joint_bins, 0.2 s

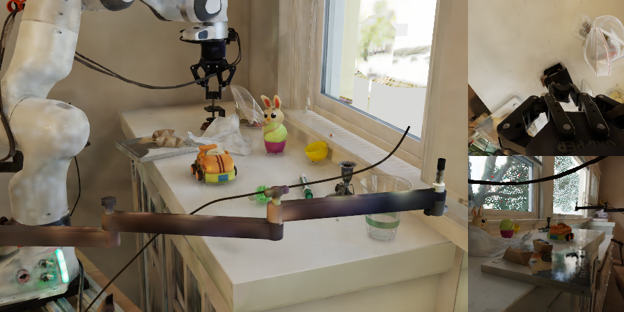R joints 27 23 -4 -88 2 112 154, 621 270 111, 0 0 -100, 76 -65 0, 34. Camera -326 -1121 515, 56 76 -33, 81 -59 0

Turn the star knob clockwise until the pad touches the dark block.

128 128 128 128 128 128 128 99
